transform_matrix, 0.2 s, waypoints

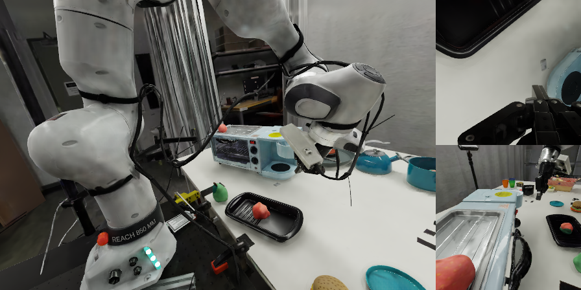R 501 -52 142, 4 52 -85, 20 83 52, 0. Camera 56 -424 466, 39 86 -33, 87 -46 -17
matrix: -0.979 0.202 0.036 0.501 0.191 0.833 0.520 -0.052 0.075 0.516 -0.854 0.142; gripper: 0.000

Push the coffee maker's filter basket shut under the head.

matrix: -0.946 0.308 0.097 0.588 0.270 0.589 0.762 -0.052 0.178 0.747 -0.641 0.155
